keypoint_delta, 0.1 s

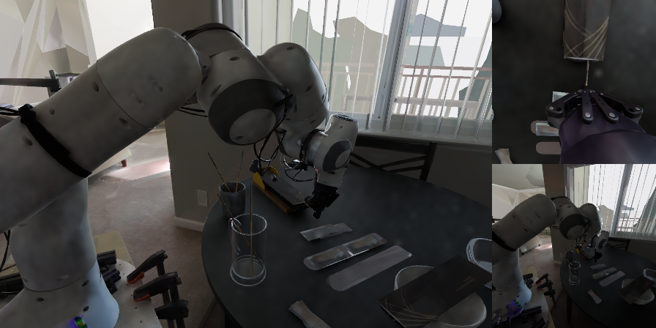R 240 524 804, -9 99 14, 88 1 47, 0. Camera 562, 0 39 92, 100 -1 0

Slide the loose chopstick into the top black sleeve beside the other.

R486498522518503484510502479
